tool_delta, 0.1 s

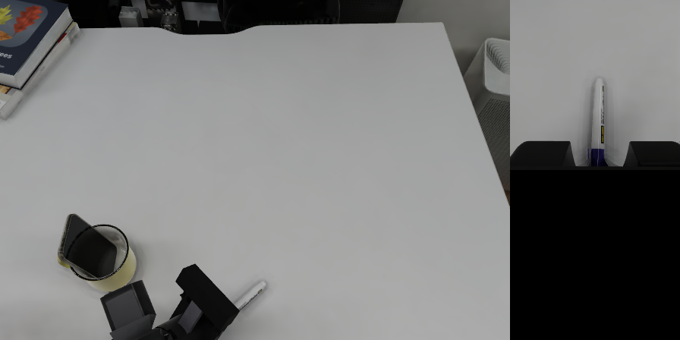R -64 756 152, 53 68 50, 70 -2 -71, 13. Camera 771, 0 86 52, 100 -1 0

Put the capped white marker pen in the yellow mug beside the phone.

R508497493502502503487
